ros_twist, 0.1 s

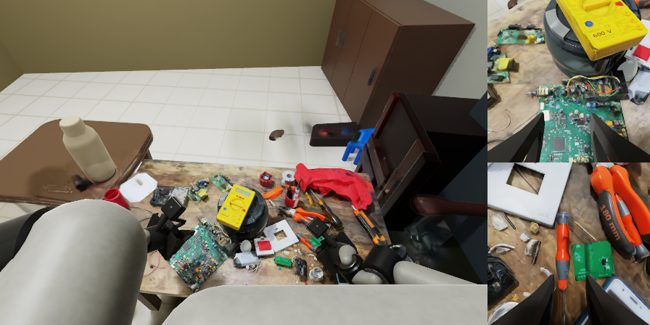R 383 -162 52, 55 22 -80, 63 -75 22, 27. L 396 222 146, 58 -53 -62, -71 -70 -7, 40. Base. Camera 66 59 746, 69 1 -72, 0 -100 -1

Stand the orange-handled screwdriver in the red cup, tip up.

right_twist: {linear: {x: -0.008, y: 0.007, z: -0.004}, angular: {x: 0.00, y: 0.00, z: 0.00}}
right_gripper: {position: 0.028}
left_twist: {linear: {x: 0.000, y: 0.000, z: 0.000}, angular: {x: 0.00, y: 0.00, z: 0.00}}
left_gripper: {position: 0.040}
cmd_vel: {linear: {x: 0.000, y: 0.000}, angular: {z: 0.00}}
